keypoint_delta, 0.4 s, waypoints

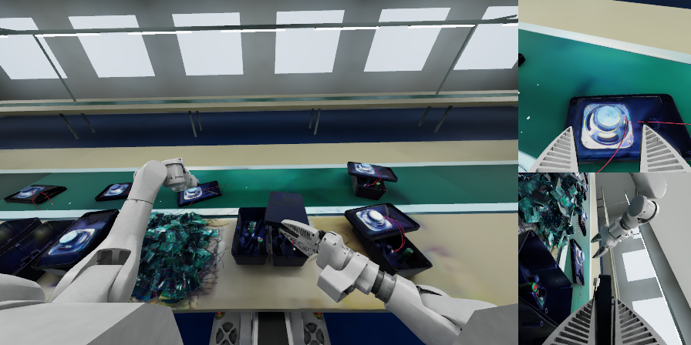R 77 429 320, -73 9 68, 7 -98 21, 20. L -381 525 655, -27 70 66, 92 0 38, 80. Base. Camera 654, -1 56 83, 100 2 0

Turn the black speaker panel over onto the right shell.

R522544472491463495486501480 L496500499506499503497501500
